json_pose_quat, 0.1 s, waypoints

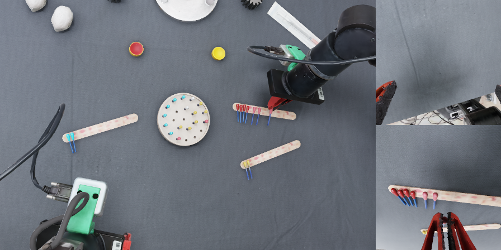R 399 -154 42, -33 16 -93, -12 -98 -13, 3. L 198 193 122, 11 -23 -97, -23 -95 20, 99. Camera 300 191 719, 9 -24 -97, -3 -97 24
{"right": {"position": [0.399, -0.154, 0.042], "rotation": [0.074, -0.981, 0.047, 0.173], "gripper": 0.003}, "left": {"position": [0.198, 0.193, 0.122], "rotation": [0.107, 0.986, -0.110, 0.069], "gripper": 0.099}}

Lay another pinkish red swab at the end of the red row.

{"right": {"position": [0.399, -0.153, 0.042], "gripper": 0.000}}
